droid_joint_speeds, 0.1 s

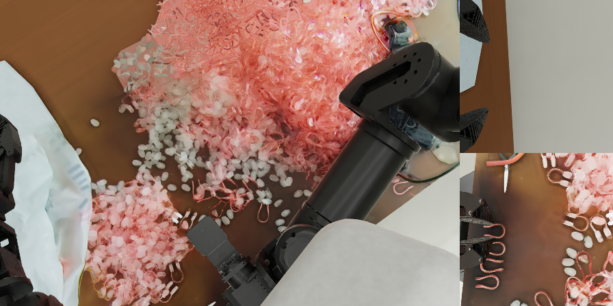R joints -55 -23 116 -115 -129 -13 -74, 148 4 19, 0 0 -100, 11 -99 0, 18. L joints -2 9 1 -119 10 43 -5, 590 218 268, 94 -16 -29, -16 -99 2, 92. Camera 186 20 1069, 17 -12 -98, -57 -82 0

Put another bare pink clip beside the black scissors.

[0.03, 0.02, 0.01, 0.00, 0.04, -0.05, -0.02, 0.67, 0.00, 0.00, 0.00, 0.00, 0.00, 0.00, 0.00, 0.00]
